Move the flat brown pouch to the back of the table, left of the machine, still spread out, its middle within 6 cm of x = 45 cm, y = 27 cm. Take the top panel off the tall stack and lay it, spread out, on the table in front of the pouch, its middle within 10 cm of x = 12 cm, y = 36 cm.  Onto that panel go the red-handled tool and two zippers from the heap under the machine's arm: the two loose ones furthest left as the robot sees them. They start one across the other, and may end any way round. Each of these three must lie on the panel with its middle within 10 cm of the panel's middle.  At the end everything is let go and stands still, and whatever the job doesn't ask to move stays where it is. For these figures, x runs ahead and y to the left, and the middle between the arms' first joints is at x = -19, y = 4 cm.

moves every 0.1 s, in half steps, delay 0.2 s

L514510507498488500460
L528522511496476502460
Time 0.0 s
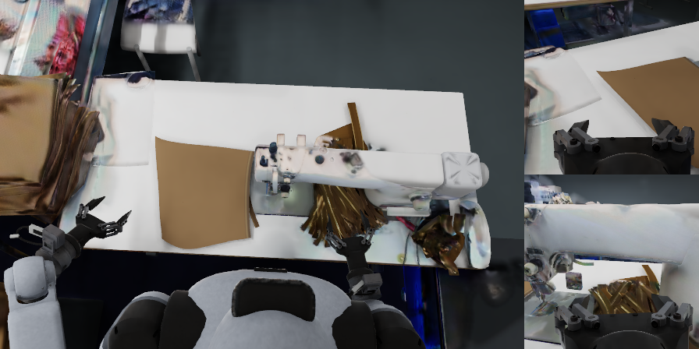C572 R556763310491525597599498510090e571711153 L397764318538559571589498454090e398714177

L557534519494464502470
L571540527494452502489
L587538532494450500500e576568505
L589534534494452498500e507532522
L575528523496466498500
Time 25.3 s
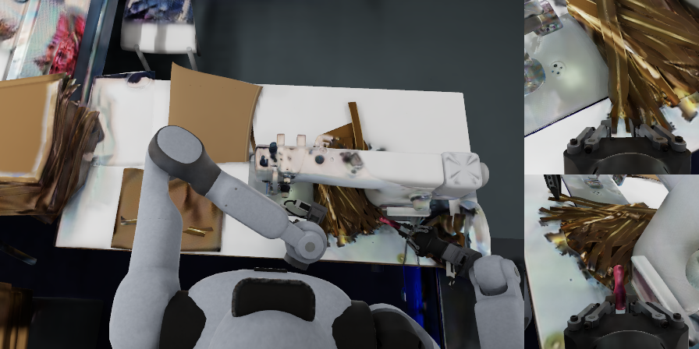C572 R596785302450567554545467583015e620700182 L532788301515595527588499452025e446688324

R363468482474478489490 L408490500500538502490
R359468480474478489490 L406492504500540502490
R357470480474478491490 L397494512500542502490e356458454
R359472482476480491490 L393494513500542500490e347458435
R360478486480484491490 L387496515498538500490
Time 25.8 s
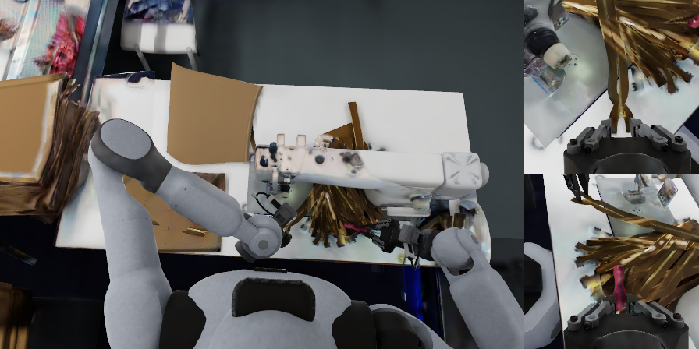C572 R567780298451582529530484594015e629690197 L512784301524595520565499424025e420675319

R363484484482486493490 L385496521500538502490
R371494480486490493490 L379494529500534502490
R373500482490494494490 L376494533500530502490e403436392
R364498486492498500490 L370496542500526502490e423438392
R362498496498500504490e410490676 L366496548502524502490
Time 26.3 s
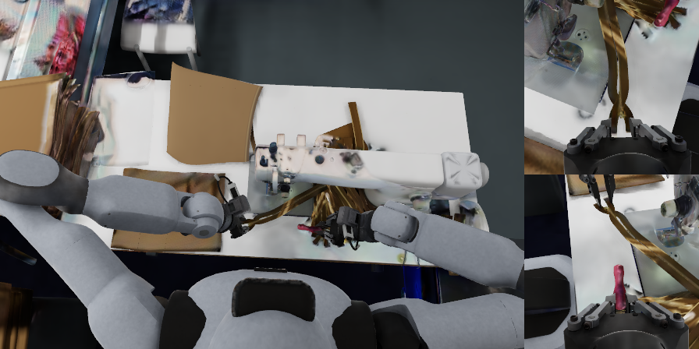C572 R533776297454588513522497597015e634662252 L484783305531595509531499405025e385663297

R362500500500502504490e395500664 L363496554502520502490
R366502502500504502490 L363496554500518502490
R363504512502506504490 L361498556502516502490
R363504516504504504490e373528609 L361500556502514502490
R365506524504504504490e366520592 L362500552500510502490
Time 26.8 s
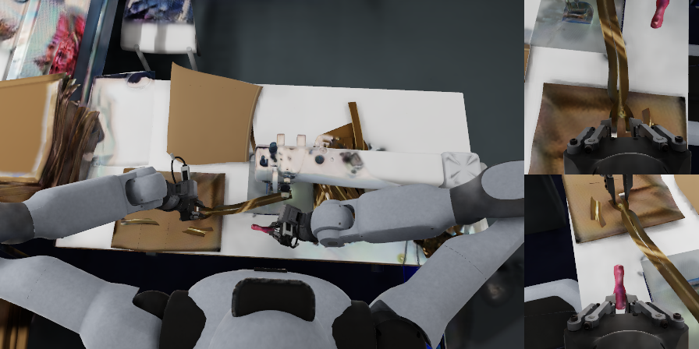C572 R499776298454588513527500596015e610662293 L452782314532595501506499400025e370654272

R368508532504502504490 L359502556502508502490e476530447
R370512540506502504490 L359504554502508502490e478538457
R372512544506502504490 L363504554502506500490
R372512546506500504490 L374510550502504500490
R374514552508500502490 L380520541500502502490
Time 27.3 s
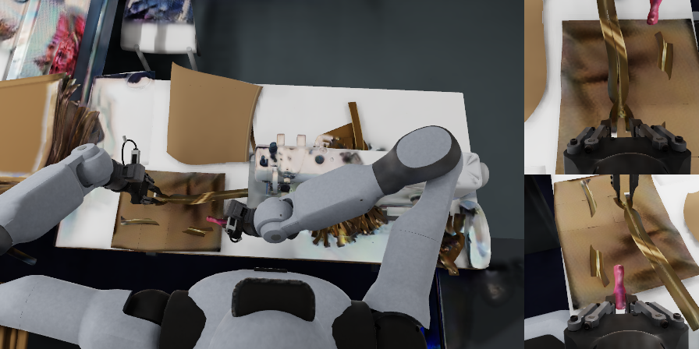C572 R465779305451586518530497595014e579670314 L418783326532595497493499400025e365659260

R392522549506502502490 L417528522e503512518
R406528542504502502490 L451534512e501516514
R441534527 L482522501500500500517
R465534512 L492508500500500500517
R486520503500500500521 L498498504500500500514
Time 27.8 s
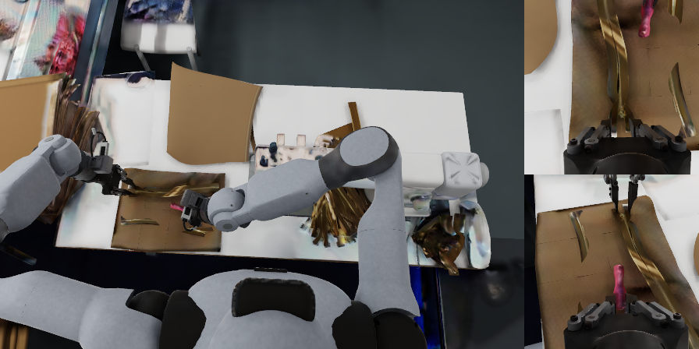C572 R438784316450584522529493595014e557681318 L398788332531595496491499400026e365661263

R492504498500500502521 L498500502500500500505
R496498498500500502517
hold
hold
hold
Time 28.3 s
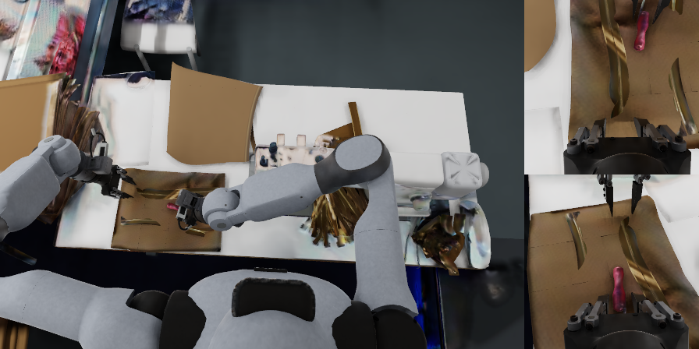C572 R435788317450584522530493595033e556690318 L398789332531595496491499400041e365661263

hold
hold
hold
hold
hold
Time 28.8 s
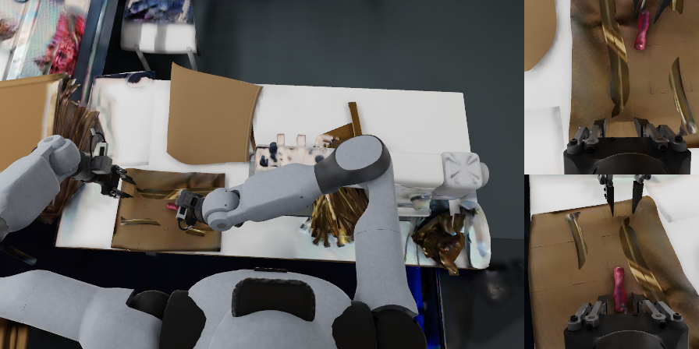C572 R435788317450583522530493595033e556689318 L398789332531595496491499400041e365661262

hold
R512480497 L494472500
R524458493 L488446499
R553444480498500502540e546428502 L488414489502498500538
R578442465496500504540e572420495 L489394473502500500538e470626371
R598454456494498504535 L505408482504500496527e484640397
R598460448492498506516 L510426498508498494509
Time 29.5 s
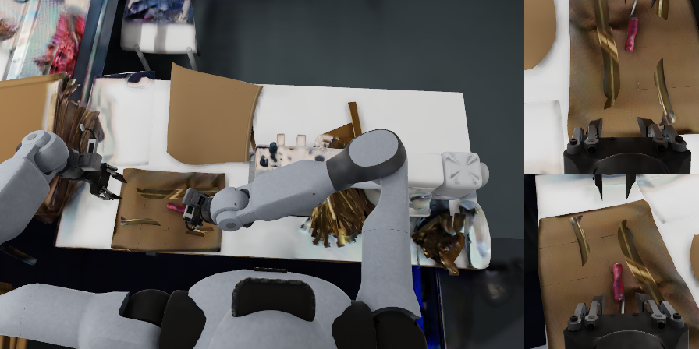C572 R443779315448583521531494595055e563682317 L393777328529595494491496400061e362666252

R576472457494498504506 L508460502506500496500
R551480468e549462480 L506484506e500494496
R525490483e518472491 L502496502e498478502
R510498494
R502502498
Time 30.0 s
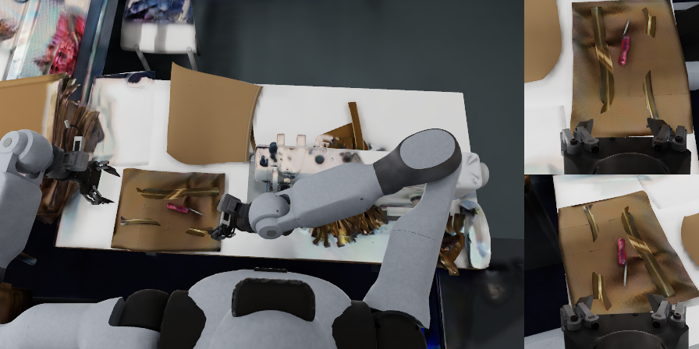C572 R461771306446582518530499595079e583672313 L394765326532595497491500400078e361685238

hold
hold
hold
hold
hold
